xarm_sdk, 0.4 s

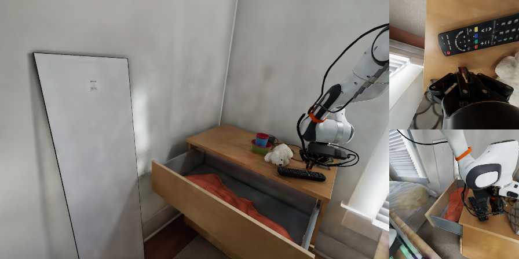R 441 -429 20, 10 -19 -98, 88 47 0, 15. Camera 172 595 507, 71 -60 -36, -62 -78 7
arm.set_servo_cartesian([440.7, -428.8, 19.9, -179.9, 12.2, 117.9])
arm.set_gripper_position(142)

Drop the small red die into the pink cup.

arm.set_servo_cartesian([441.8, -430.7, 19.9, -180.0, 12.1, 117.9])
arm.set_gripper_position(0)
